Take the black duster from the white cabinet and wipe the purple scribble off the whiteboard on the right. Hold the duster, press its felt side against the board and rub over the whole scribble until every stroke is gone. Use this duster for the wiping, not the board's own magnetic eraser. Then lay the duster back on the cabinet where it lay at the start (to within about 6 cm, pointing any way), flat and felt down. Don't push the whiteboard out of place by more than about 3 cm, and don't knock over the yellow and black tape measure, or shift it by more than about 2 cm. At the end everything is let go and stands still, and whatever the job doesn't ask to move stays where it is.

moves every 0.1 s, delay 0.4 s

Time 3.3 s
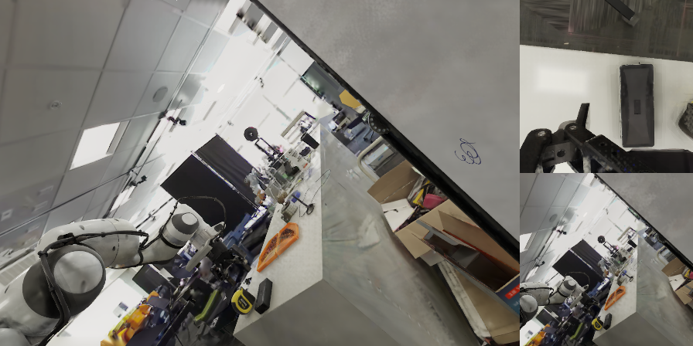C504 R402568442496597478403502525088e394475340

R503492504
R503492502
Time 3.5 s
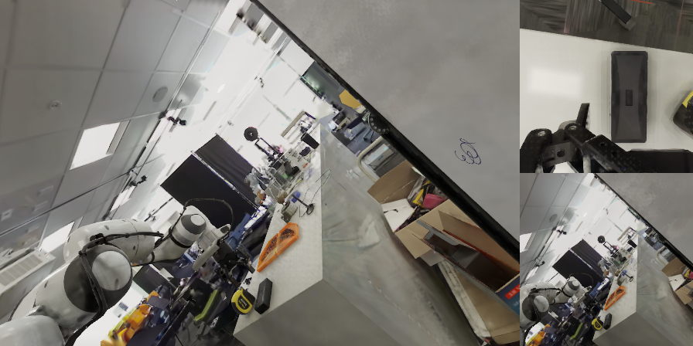C504 R400573447494597476402500522088e396481346

R502494501
R501496501
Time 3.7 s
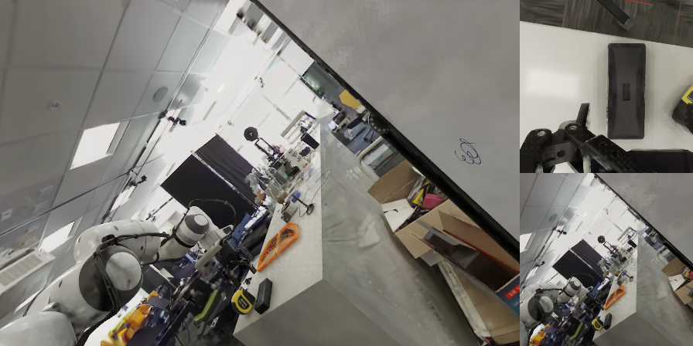C504 R400574449493597475402499521088e396483349

hold
hold
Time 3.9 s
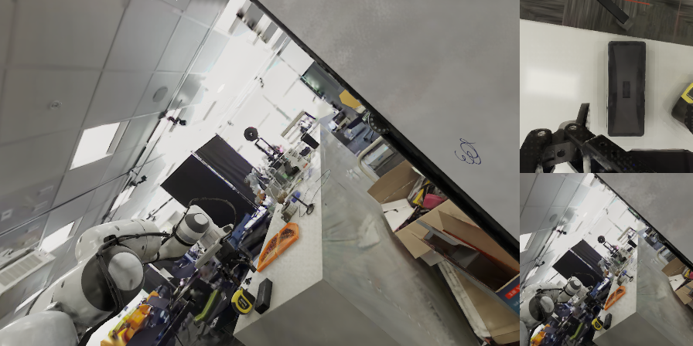C504 R400573449493597475402499521088e396484349

hold
hold
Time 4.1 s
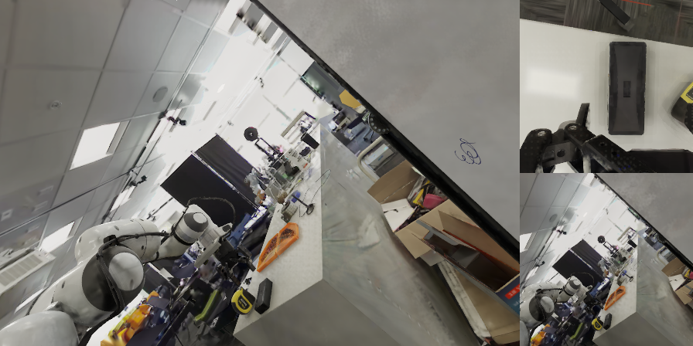C504 R400572449494597475402499520088e396484349

hold
hold
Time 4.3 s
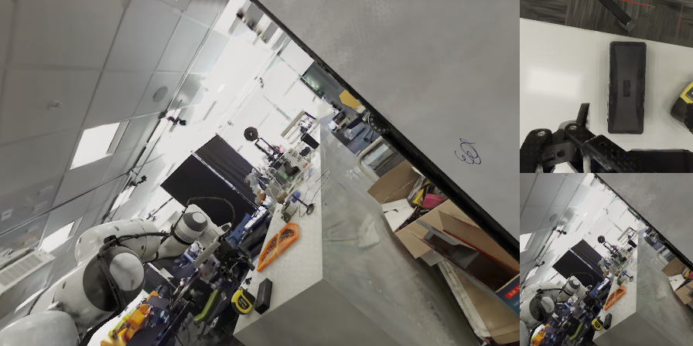C504 R400572450494596474402499520088e396484350

hold
R499511494500501499479
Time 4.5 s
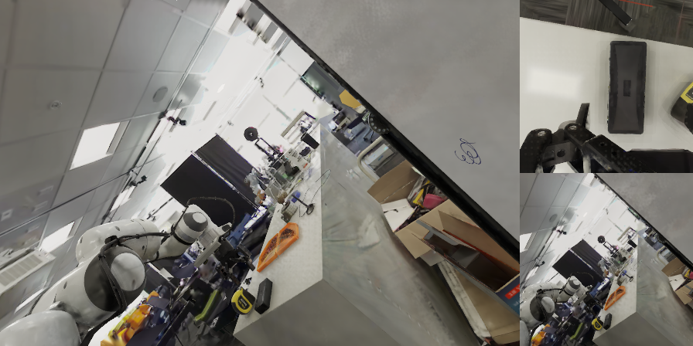C504 R400572450494596474402500519088e396484350

R497523488500501499479
R496538485501502499482
R496550483501503499491
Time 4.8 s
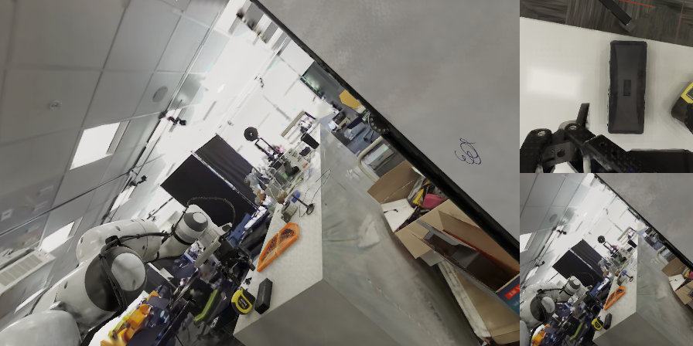C504 R401572450494596474402499519088e396484350

R498548485501503499500
R500543487501503499500
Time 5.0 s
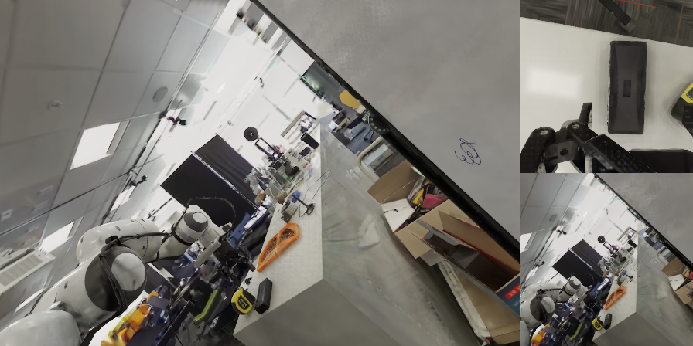C504 R400573449494596474402499519080e396484350

R501532492502503499500
R501523495502504499500
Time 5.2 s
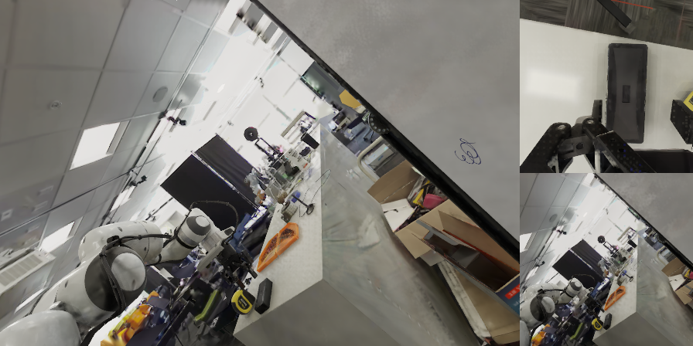C504 R399578448494596473402499519067e396484350

R501515496502504499500
R501510497502504498500
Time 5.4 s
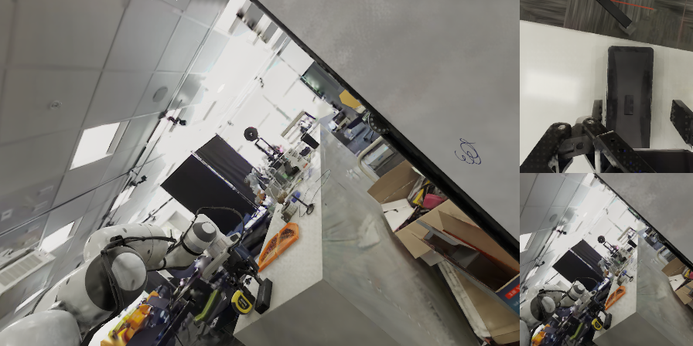C504 R399585446494596473402499519067e397485350

R501506498503503498500
R501505498503503498500
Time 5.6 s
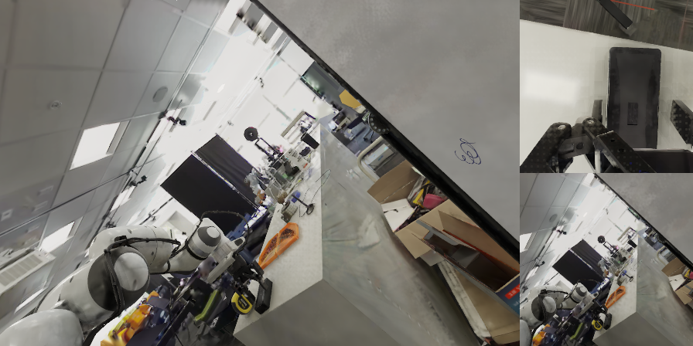C504 R399590445494596472402499518067e397485350

R501504498502503499460
R501503497502503499460
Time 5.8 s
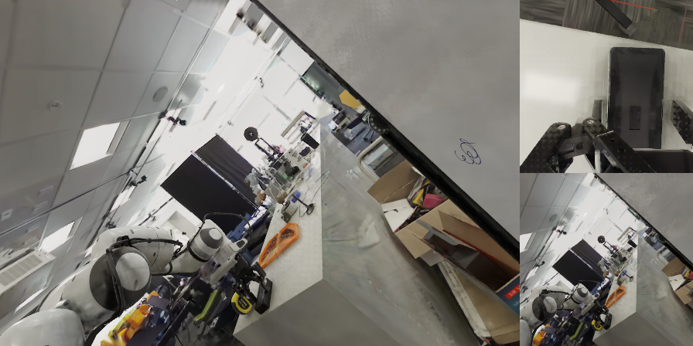C504 R399592445494596472402499519067e398486351

R501503498502503499460
R501502497502503499460
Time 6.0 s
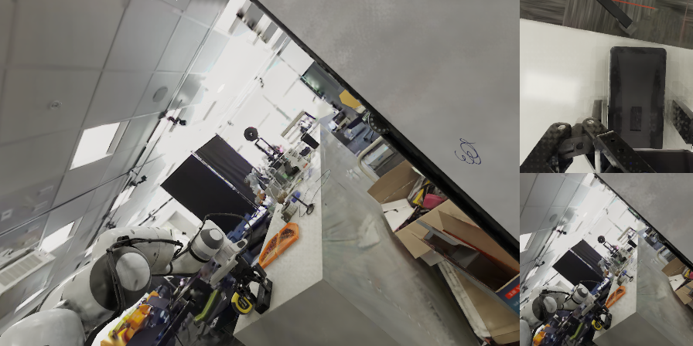C504 R399592445494596473402499519067e398486351

R500501497501502499460
R500501497501501499460
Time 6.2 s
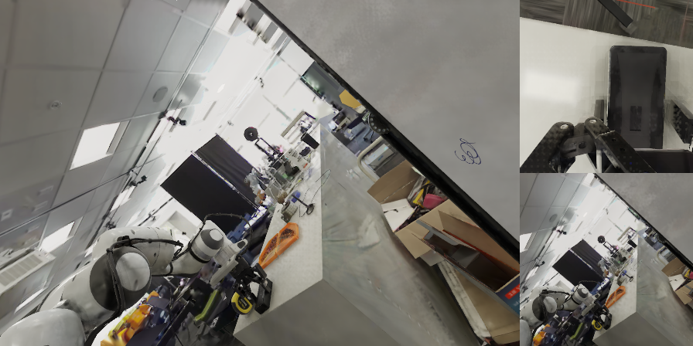C504 R399593445494596473402499519059e398486351

R499501497500501500460
R499501497
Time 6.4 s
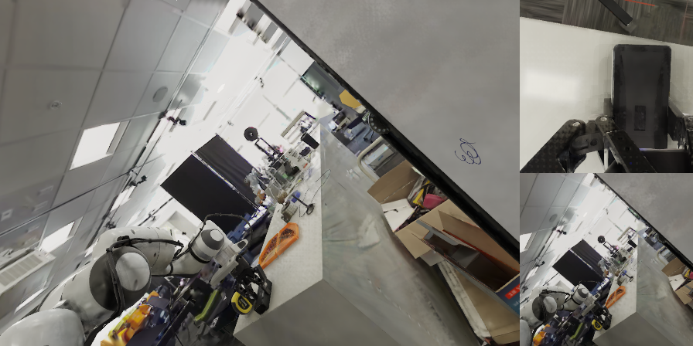C504 R399593445494596474402499520049e398486350

R499501498
R499501498
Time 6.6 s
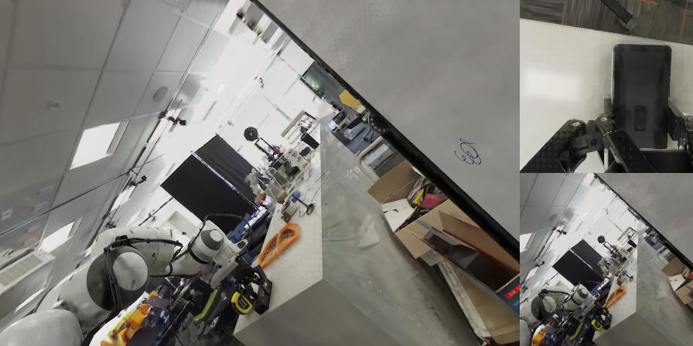C504 R399593445494597475402500521049e398485350

hold
hold
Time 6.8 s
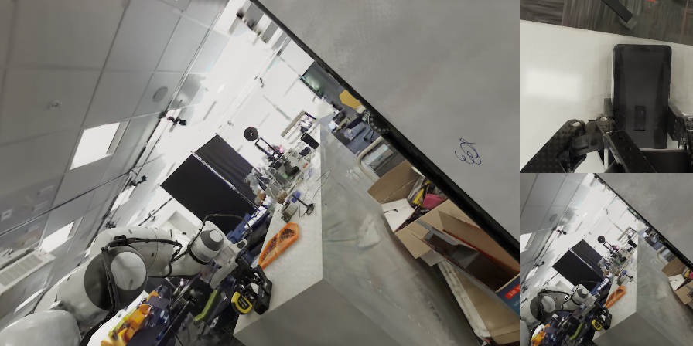C504 R399593445495597475402500522049e398484349

hold
hold
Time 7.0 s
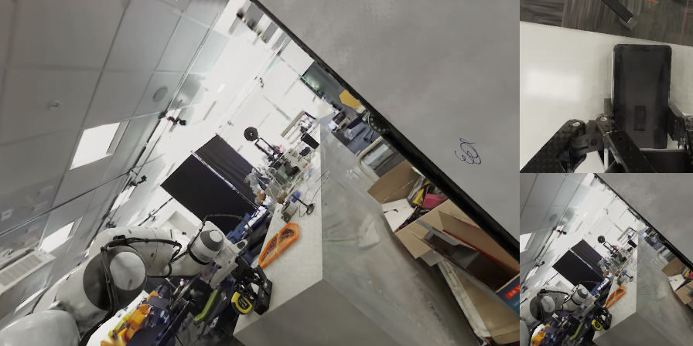C504 R399593445495597475402500522049e398484349

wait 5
R501489497
R504477495499499500490
R514465489499498492490
R523454483498497484490
R536450474498496477490
R545451467498496473490
R554458460498496472490
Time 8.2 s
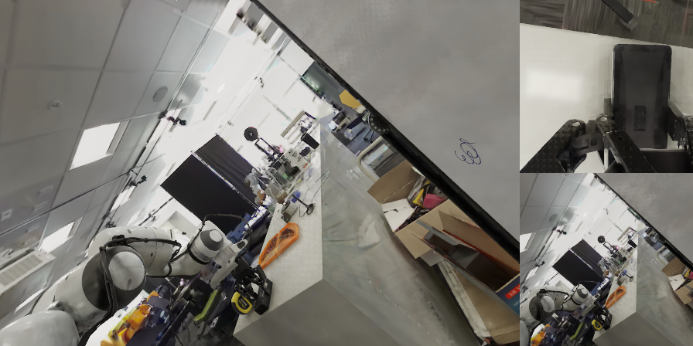C504 R400592444495597475402501522049e397484349

R560464455498496472490
R563470453498496473490
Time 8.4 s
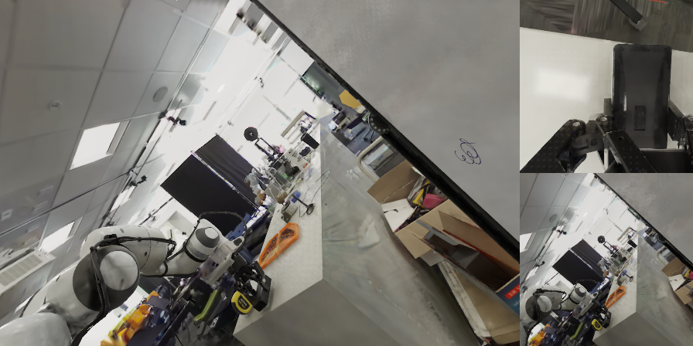C504 R404587442502597474402507521049e396481346

R564475453499496475490
R563479455500496477490
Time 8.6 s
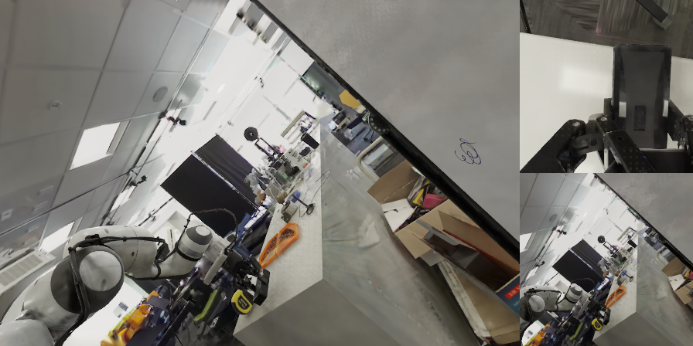C504 R411582438515595473404520519049e394477343

R563482457500496478490
R563484458501496479490
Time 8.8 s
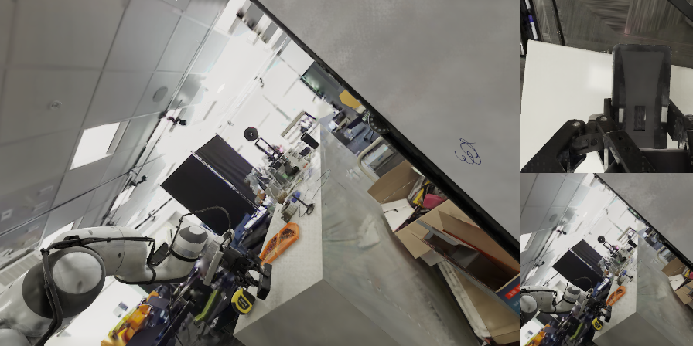C504 R420578431528592472407533516049e391472338

R563486459501496479490
R563487460501496480490
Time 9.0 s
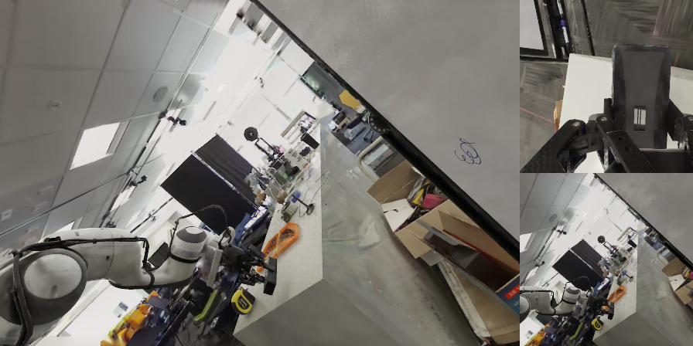C504 R430576423540587471412545514049e390469334

R563488461501496481490
R563490462501496481490
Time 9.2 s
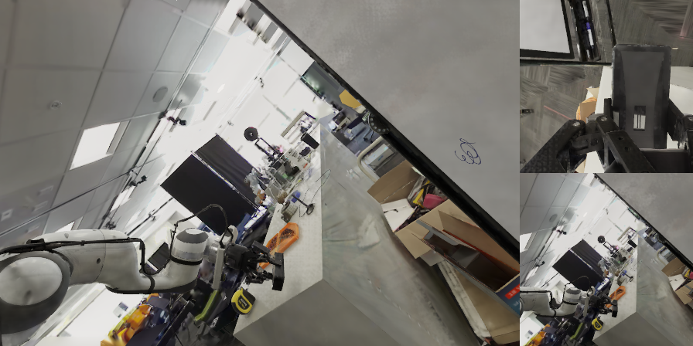C504 R440574416549582470417555512049e389467330

R564491464501495481490
R564492465501495481490
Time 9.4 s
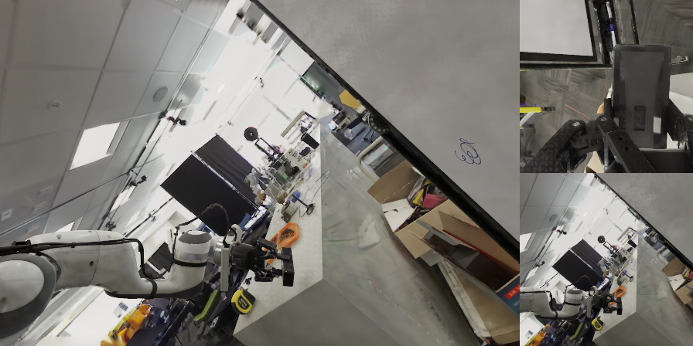C504 R450574409558576470423563511049e389465327

R564493466501496482490
R565494468501496482490
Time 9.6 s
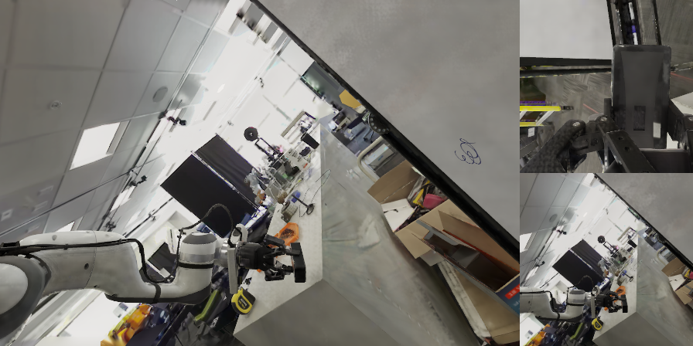C504 R460574402565570470429570509049e389464324

R566495470501496481490
R567497472501496481490
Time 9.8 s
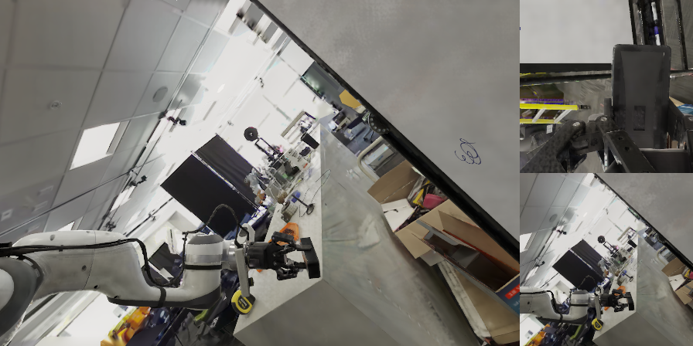C504 R470575395572563471436577507049e390463322

R568501473501496481490
R570504475500496480490
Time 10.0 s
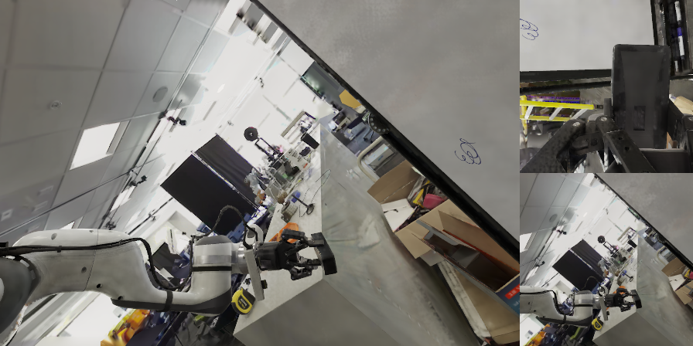C504 R479575388578556472443582506049e391463321

R572506477500496480490
R574507478500496478490
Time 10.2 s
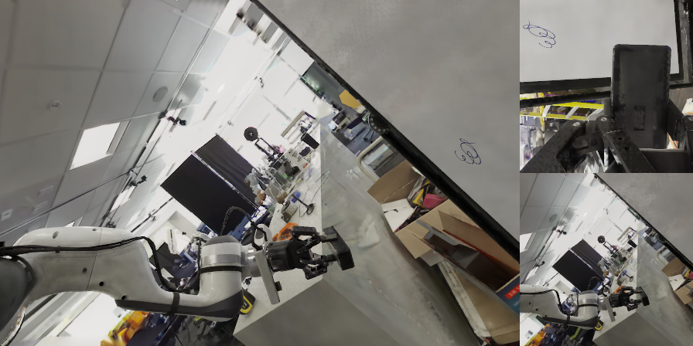C504 R489575380583549473451587505049e394463320

R576507480499496477490
R579507483499496474490
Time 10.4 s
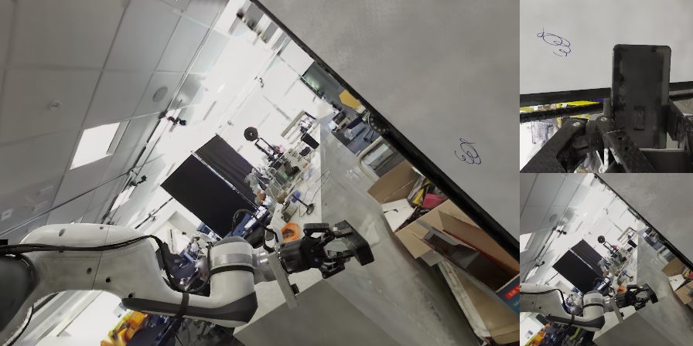C504 R498576374588541474459591504049e397464320

R581509486499496473490
R576511492500496477490
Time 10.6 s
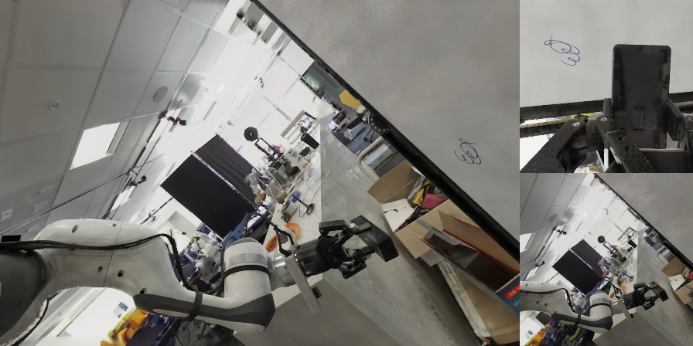C504 R507579367591533476466594502049e401466322

R571513498500497481490
R560509505500497487490
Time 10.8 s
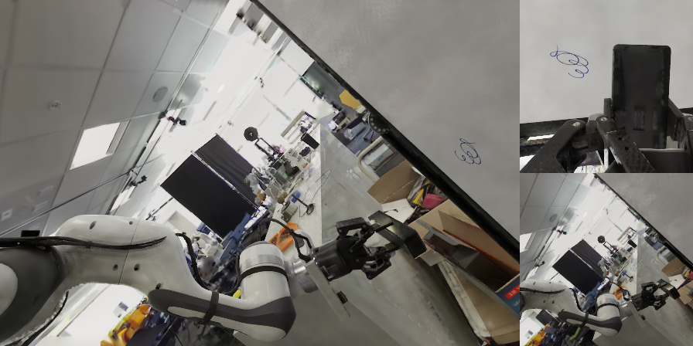C504 R516581361594524477475597501049e406470324

R551505510500498490490
R537497514500498492490
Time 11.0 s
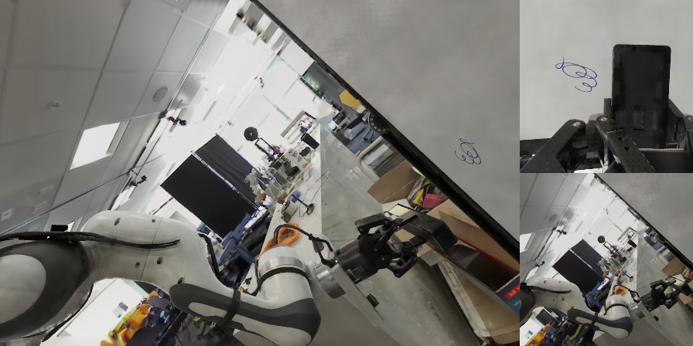C504 R526583355597514478486599500049e412475328

R526492517500498493490
R519489518500498494490
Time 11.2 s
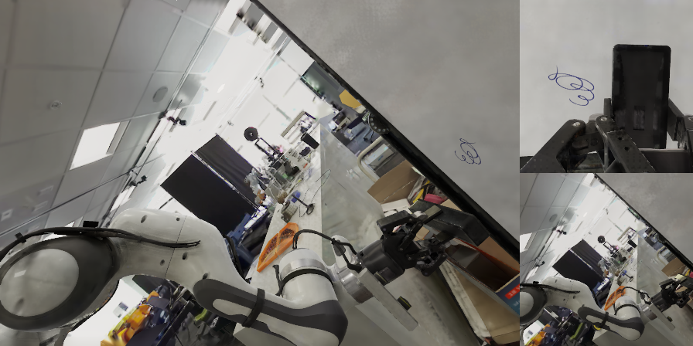C504 R534587351597508479492600500049e417480331

R515488518501498495490
R514487517501498495490
